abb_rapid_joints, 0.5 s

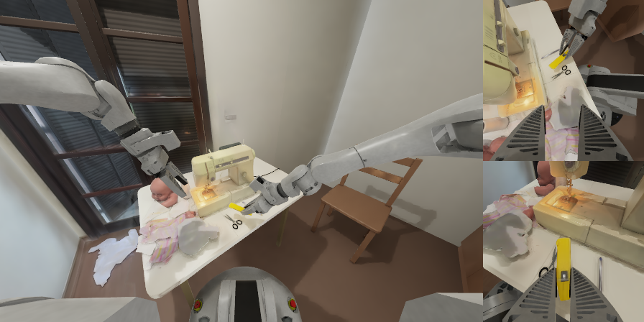R joints 42 -49 -139 -122 91 -15 -7, 347 3 80, 32 55 -77, 87 -49 2, 25. L joints -92 75 157 -119 -52 42 -61, 288 242 264, 11 -39 -91, -96 -27 0, 65. Base. Camera -124 24 592, 89 -1 -46, -1 -100 0
T_ROB_R: MoveAbsJ [41.6,-48.6,-139.5,-121.8,90.6,-14.6,-7.0], vmax, fine, tool0;
T_ROB_R: g_MoveTo 24.8;
T_ROB_L: MoveAbsJ [-91.9,74.6,156.8,-119.0,-51.9,42.5,-61.0], vmax, fine, tool0;
T_ROB_L: g_MoveTo 65.3;
Set_base [0.0,0.0,0.0];

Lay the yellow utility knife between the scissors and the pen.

T_ROB_R: MoveAbsJ [31.1,-45.7,-137.9,-118.5,96.3,-8.0,-20.8], vmax, fine, tool0;
T_ROB_R: g_MoveTo 0.0;
T_ROB_L: g_MoveTo 66.5;
